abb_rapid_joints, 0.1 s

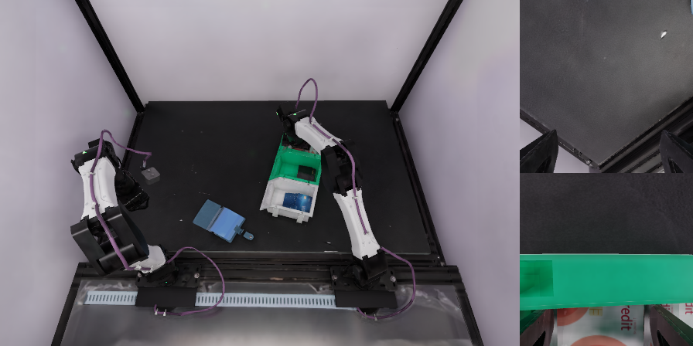R joints 25 145 124 -54 19 37, 519 -130 27, 36 -20 -91, -28 -96 10, 60. L joints 29 79 65 -75 4 74, 205 403 153, 5 -5 -100, -71 -70 0, 66. Camera -182 -3 965, 51 3 -86, 2 -100 -2
T_ROB_R: MoveAbsJ [24.6,145.3,123.6,-53.7,19.3,36.8], vmax, fine, tool0;
T_ROB_R: g_MoveTo 60.5;
T_ROB_L: MoveAbsJ [29.4,79.1,65.4,-75.1,4.1,74.2], vmax, fine, tool0;
T_ROB_L: g_MoveTo 66.2;

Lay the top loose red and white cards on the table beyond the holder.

T_ROB_R: MoveAbsJ [24.6,145.7,124.0,-54.0,19.0,36.9], vmax, fine, tool0;
T_ROB_R: g_MoveTo 60.6;
